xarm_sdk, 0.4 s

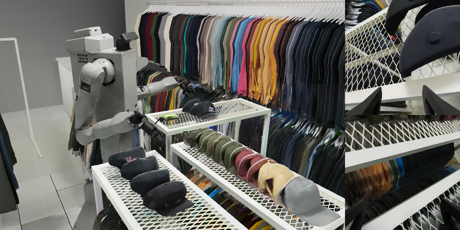R 456 -235 95, 80 2 -59, 32 -86 40, 89. L 351 742 86, 79 -37 -49, -60 -64 -48, 49. Camera 1053 -1716 839, -32 88 -34, 94 34 0
right.set_servo_cartesian([456.5, -235.4, 95.4, 145.8, -44.2, 45.8])
right.set_gripper_position(841)
left.set_servo_cartesian([351.3, 741.5, 86.0, -135.7, -46.5, -78.3])
left.set_gripper_position(467)

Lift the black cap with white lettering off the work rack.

right.set_servo_cartesian([455.5, -236.6, 93.2, 145.7, -44.1, 45.8])
left.set_servo_cartesian([361.7, 742.9, 67.1, -131.6, -48.7, -83.4])
left.set_gripper_position(471)
